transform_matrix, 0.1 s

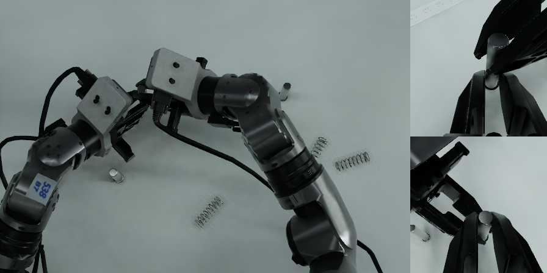R 339 83 138, 15 86 -49, 98 -18 -2, 12. L 336 85 106, 63 -60 -49, -68 -73 2, 12. Camera 111 -13 969, 20 1 -98, 5 -100 0
right matrix: 0.107 0.983 0.151 0.339 0.479 -0.184 0.858 0.083 0.871 -0.019 -0.491 0.138; gripper: 0.012
left matrix: 0.370 -0.678 0.635 0.336 -0.323 -0.735 -0.596 0.085 0.871 0.016 -0.491 0.106; gripper: 0.012

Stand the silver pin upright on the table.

right gripper: 0.000
left matrix: 0.362 -0.682 0.635 0.338 -0.324 -0.731 -0.601 0.084 0.874 0.012 -0.485 0.108; gripper: 0.000
